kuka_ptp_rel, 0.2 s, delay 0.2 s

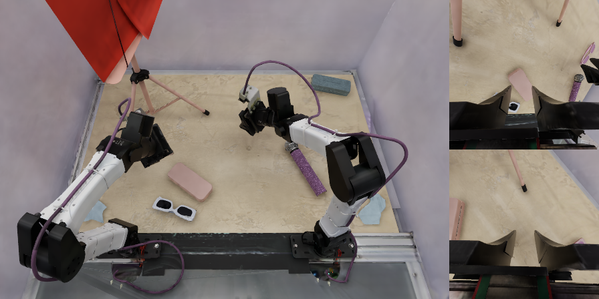R joints 22 101 62 4 -24 -21, 414 -70 116, 52 66 -54, 81 -58 7, 46. L joints -19 65 51 -41 -5 -46, 262 201 145, 55 -11 -83, 36 -86 35, 47. Camera -165 8 944, 49 0 -87, 0 -100 0

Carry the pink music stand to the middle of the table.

R: PTP_REL {A1 0.83, A2 3.63, A3 2.31, A4 3.28, A5 -1.33, A6 -0.19}
R: GRIP(45.6)
L: PTP_REL {A1 2.57, A2 -1.99, A3 -1.41, A4 2.84, A5 1.25, A6 3.46}
L: GRIP(46.4)
